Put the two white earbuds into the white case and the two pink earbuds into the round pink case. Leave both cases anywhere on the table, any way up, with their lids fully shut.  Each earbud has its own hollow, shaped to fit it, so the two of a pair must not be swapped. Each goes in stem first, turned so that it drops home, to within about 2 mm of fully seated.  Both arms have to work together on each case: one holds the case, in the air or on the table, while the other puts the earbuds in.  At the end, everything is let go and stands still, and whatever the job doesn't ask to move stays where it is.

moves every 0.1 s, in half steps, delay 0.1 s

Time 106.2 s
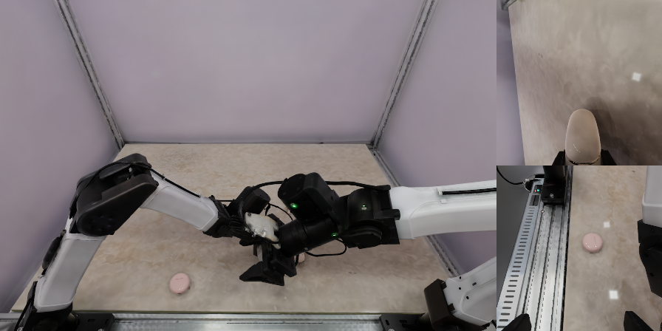C540 R495617317421561499499501600068 L529655345581558489441581493023

hold
hold
hold
hold
L499500502500498500514
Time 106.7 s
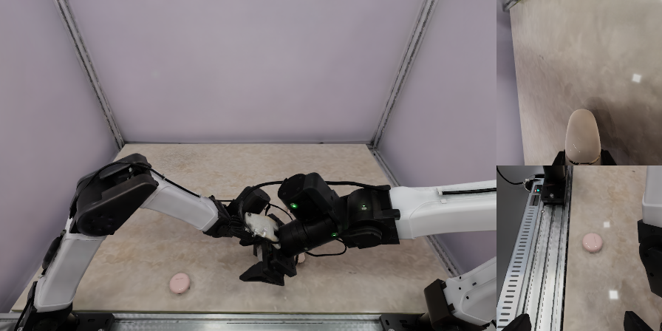C540 R495617317421561499499501600068 L529655344581558488441581492023

L500500500500498500511
L499500502502498501508
L500500500
L499500502
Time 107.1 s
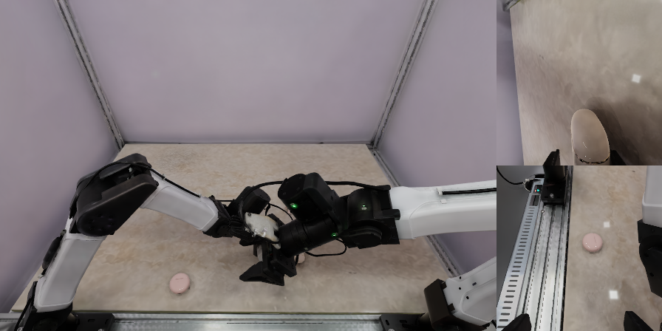C540 R495617317421561499499501600068 L529655344581558488441580492034

L499502502
L487494505
L475486507
L459470509
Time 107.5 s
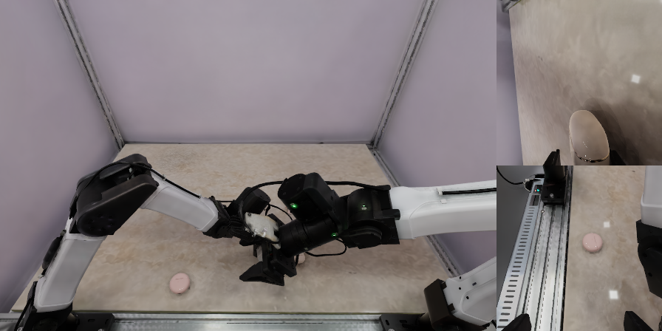C540 R495617317421561499499501600068 L528656344580559487440580492033

L452442517
L447422519
L450406525505500493500
R498492495 L461416531505502493500
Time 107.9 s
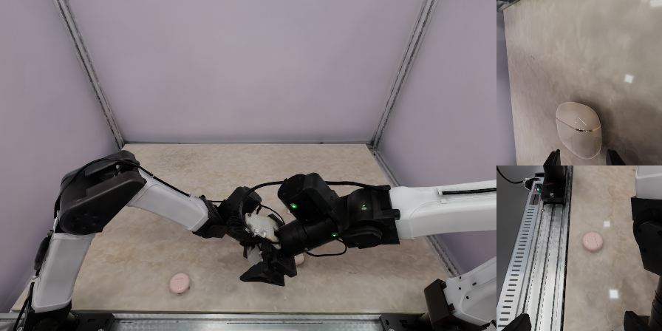C540 R496617317421562499499501600068 L522653343579560488439578490033

R497482492 L466440529504504495500
R485468479 L463476536497502497500
R474452469 L457498545493498497500
R453442452 L444480546482492492500
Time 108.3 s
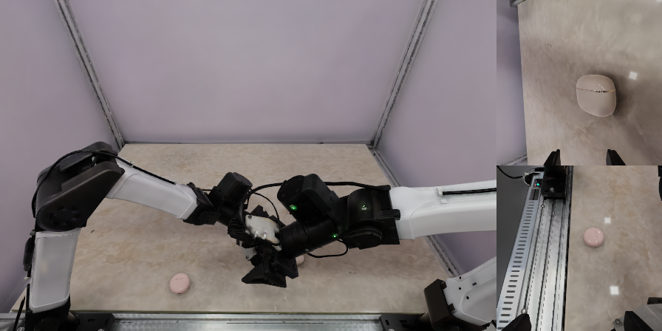C540 R496617315423564498499502600068 L517647348580559489441580489033

R438446446501502507500 L433462539475486487500
R434462446500504504500 L431436530468480484500
R435476449498506504500 L435404525466478477500
R448476465500508504500 L459398520475482476500
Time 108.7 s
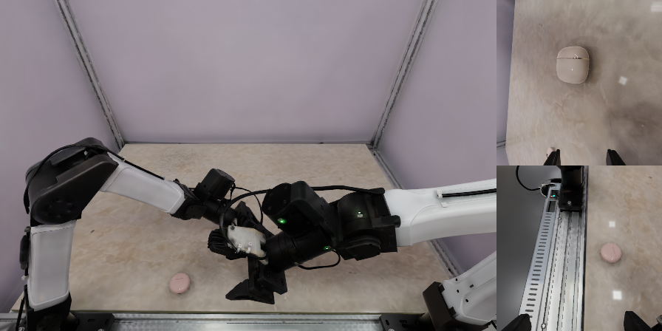C540 R489613306423563495496502600068 L506648354581558489442577473033

R448476469500508506500 L457400521473480476500
R444474472501508509500 L449410518470480479500
R447472476501508509500 L451430514470482483500
R447486486501506509500 L447422519470480483500
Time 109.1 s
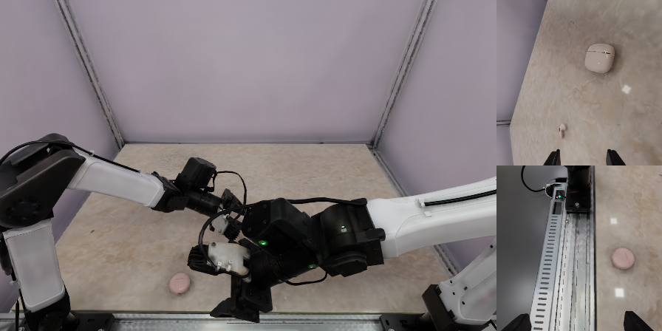C540 R483615300424565496497502600068 L499637357586550492452576457033

R448494500502506512500 L447416519468480482500
R451492508501506513500 L451428512472484484500
R450502516502506516500 L444424515468480482500
R448508526501504518500 L441426512466480483500
